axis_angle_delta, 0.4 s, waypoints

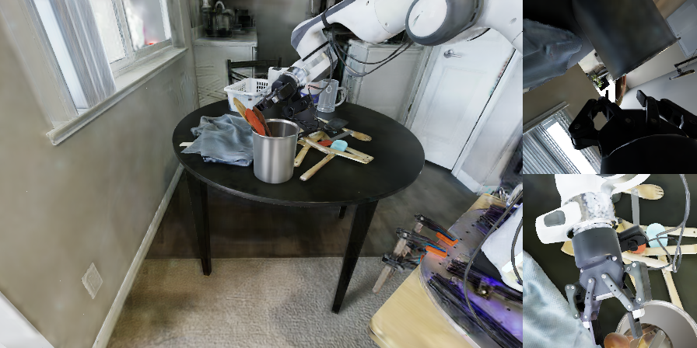R 662 193 196, -31 92 -24, -82 -13 56, 66. Camera 68 655 456, 65 -52 -55, -61 -79 2

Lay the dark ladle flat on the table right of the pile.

position: -0.7 1.3 -0.5; rotation: -0.37 -0.82 -0.44 2.5; gripper: 6.6
